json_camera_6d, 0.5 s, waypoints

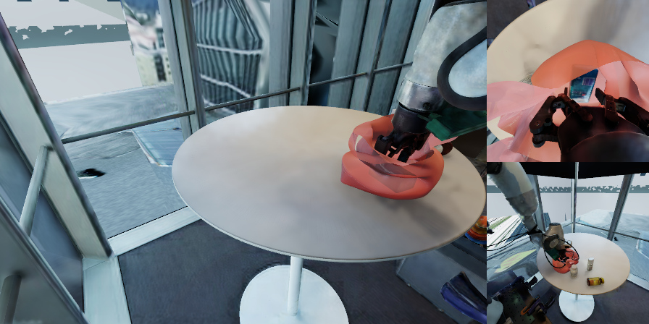R 371 10 596, 1 79 61, -93 24 -29, 69. Camera 375, -5 -86 -51
{"arm": {"position": [0.371, 0.010, 0.596], "rotation": [0.375, 0.565, -0.735, -0.927, 0.238, -0.290], "gripper": 0.069}}

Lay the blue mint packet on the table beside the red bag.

{"arm": {"position": [0.373, 0.020, 0.606], "rotation": [0.363, 0.570, -0.737, -0.932, 0.222, -0.286], "gripper": 0.066}}
